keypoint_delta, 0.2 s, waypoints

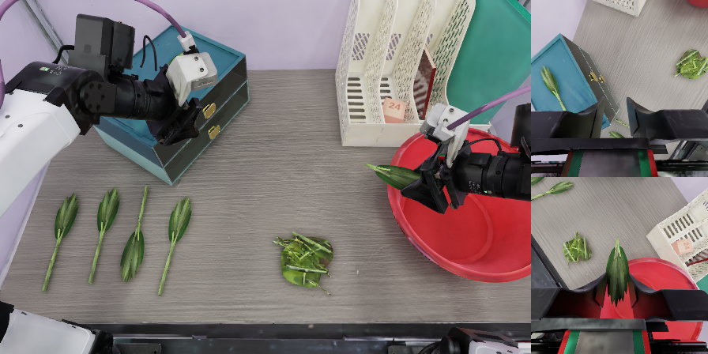R 247 507 285, -64 60 49, 57 -6 82, 42. L -144 471 393, 60 67 44, 43 20 -88, 40. Camera 707, -1 86 50, 100 2 0

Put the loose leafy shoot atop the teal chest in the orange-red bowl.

R527488497520511520524514500 L472499520495502510480512504
